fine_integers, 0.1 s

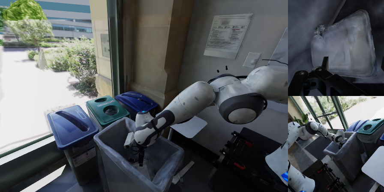R 557 329 -31, -17 11 -98, 67 -72 -20, 89. Camera 198 686 698, 65 -61 -44, -66 -75 6
55731,32851,-3127,-27595,-10916,1805,8860

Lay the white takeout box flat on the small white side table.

56191,33053,-3881,-27441,-10850,1573,8860
